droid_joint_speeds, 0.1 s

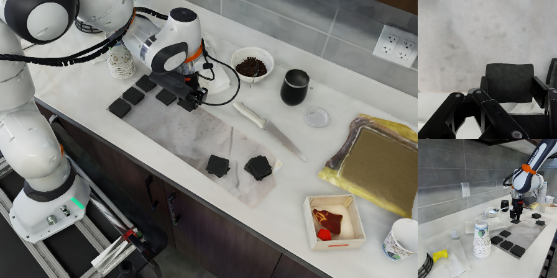R joints -8 8 4 -144 -2 151 -11, 465 -26 66, -1 0 -100, -16 99 0, 54. Camera -50 -661 1043, 39 41 -82, 72 -69 0

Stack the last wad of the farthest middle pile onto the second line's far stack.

[0.18, 0.06, 0.10, -0.01, -0.05, 0.06, 0.32, 0.84]
